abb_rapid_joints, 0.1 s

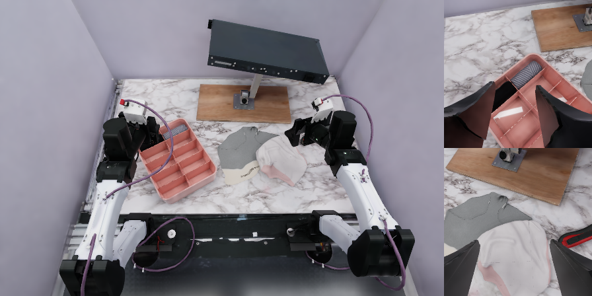R joints -1 57 43 -11 -22 -3, 323 -245 211, 84 37 -40, 35 -93 -11, 89. L joints -2 48 43 -10 9 4, 315 275 259, 95 -18 -26, -19 -98 -3, 50. Camera -167 40 936, 49 -1 -87, -2 -100 0
T_ROB_R: MoveAbsJ [-0.6,57.2,43.2,-11.1,-22.0,-3.4], vmax, fine, tool0;
T_ROB_R: g_MoveTo 89.4;
T_ROB_L: MoveAbsJ [-2.3,48.1,43.4,-9.9,9.1,3.5], vmax, fine, tool0;
T_ROB_L: g_MoveTo 50.5;

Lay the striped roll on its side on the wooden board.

T_ROB_L: MoveAbsJ [-0.1,59.6,52.1,-16.3,19.1,13.3], vmax, fine, tool0;
T_ROB_L: g_MoveTo 50.1;
